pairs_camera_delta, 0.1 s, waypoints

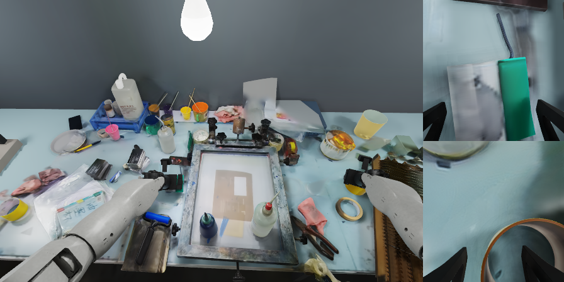R 654 176 974, 20 15 97, 94 24 -24, 53. L -184 198 990, 19 22 96, 98 -5 -19, 89. Base. Camera 898, -2 -67 -74

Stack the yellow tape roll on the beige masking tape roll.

R: position x=+0 y=+0 z=+1 rotation rx=+0.4 ry=-0.3 rz=+0.6 grip=+1 | L: position x=+5 y=+0 z=+6 rotation rx=+0.1 ry=-1.7 rz=+0.2 grip=+1 | base forward=+0 left=+0 turn_left=+0.0
